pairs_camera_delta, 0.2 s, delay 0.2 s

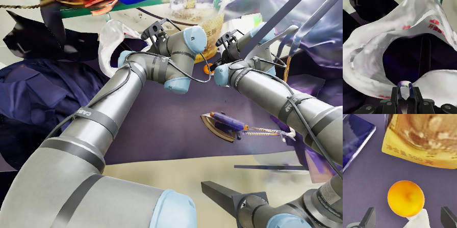R 237 -267 804, -28 2 96, 76 -60 24, 88. L -129 -254 652, -66 -15 74, 58 -72 37, 23. Camera 745, 4 -32 -95

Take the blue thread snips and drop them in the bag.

R: position x=+0 y=+0 z=+0 rotation rx=-0.1 ry=+0.0 rz=+0.0 grip=-1 | L: position x=-142 y=-61 z=+87 rotation rx=+4.9 ry=-11.9 rz=-2.9 grip=-23
